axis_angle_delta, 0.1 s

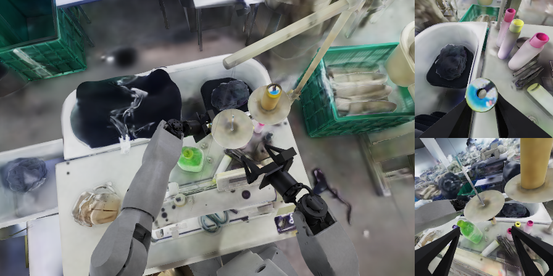R 364 -237 337, 93 2 -36, -10 -95 -31, 89. L 570 -222 88, -15 -73 -67, -98 20 0, 34. Camera 329 -40 1041, 21 -14 -97, -55 -83 0

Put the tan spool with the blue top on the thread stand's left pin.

right position: -0.1 0.2 -0.2
left position: 1.6 1.3 5.6; rotation: -0.30 -0.56 0.77 0.8; gripper: 2.7
